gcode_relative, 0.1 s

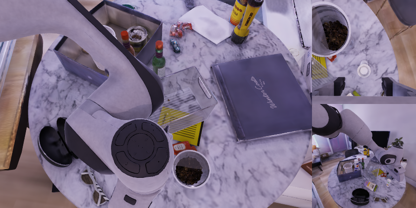R 578 -365 146, -1 0 -100, -50 -87 0, 59. Camera 593 -433 670, 3 45 -89, 100 -7 0

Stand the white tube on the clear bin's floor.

G91 G1 X-0.4 Y-0.2 Z-11.5 A0.0 B0.0 C0.0 S60.7
